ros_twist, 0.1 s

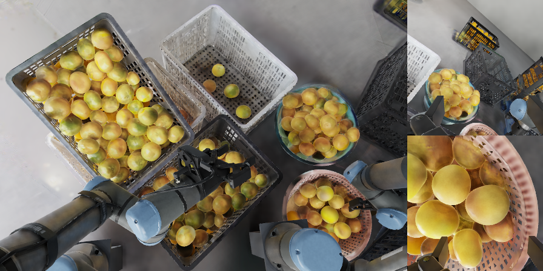R 85 -701 181, -21 8 -98, -28 -96 -2, 87. L 263 -153 618, 50 -81 -31, -54 -57 61, 88. Camera 93 5 1332, 30 -9 -95, -10 -99 6

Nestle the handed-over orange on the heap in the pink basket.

right_twist: {linear: {x: -0.001, y: -0.001, z: 0.058}, angular: {x: 0.00, y: 0.00, z: 0.00}}
right_gripper: {position: 0.087}
left_twist: {linear: {x: 0.000, y: 0.000, z: 0.000}, angular: {x: 0.00, y: 0.00, z: 0.00}}
left_gripper: {position: 0.088}
